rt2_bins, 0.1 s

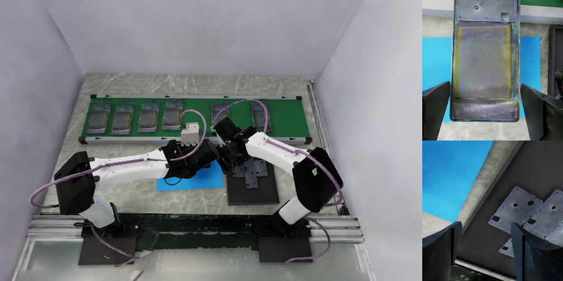R 218 -123 57, 20 15 -97, 53 -85 -2, 60. L 228 25 123, 74 -2 -67, 2 -100 5, 80. Camera -181 -15 962, 49 -3 -87, -1 -100 3

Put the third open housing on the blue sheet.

0 127 124 128 128 128 122 76 135 128 128 128 128 128 72
